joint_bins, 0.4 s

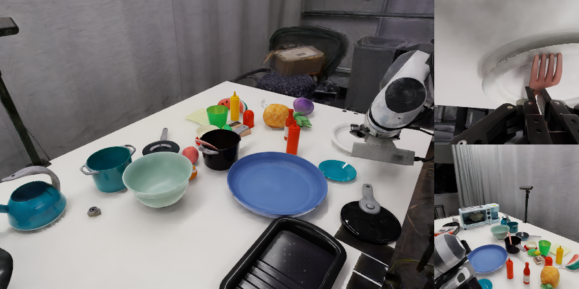R joints -15 21 -10 -139 -113 148 156, 440 -287 35, 23 -68 -70, 95 32 0, 11. Camera 295 572 492, 57 -63 -53, -76 -65 -4

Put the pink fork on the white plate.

127 128 129 128 128 128 128 1
